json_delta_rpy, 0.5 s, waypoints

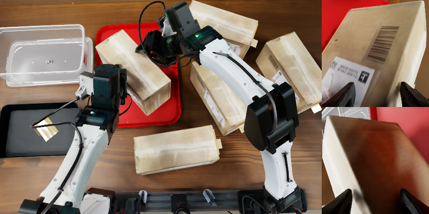R 446 118 176, 17 74 -65, -10 -64 -76, 50. L 379 199 181, 78 -3 -62, 62 -9 78, 47. Camera 34 67 920, 30 1 -95, -4 -100 -2

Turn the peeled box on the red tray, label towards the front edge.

{"right": {"position": {"x": -10.9, "y": 21.9, "z": -51.0}, "rotation": {"roll": 2.6, "pitch": 1.5, "yaw": 9.1}}, "left": {"position": {"x": -12.0, "y": -8.5, "z": -46.9}, "rotation": {"roll": -0.7, "pitch": 0.0, "yaw": 8.2}}}
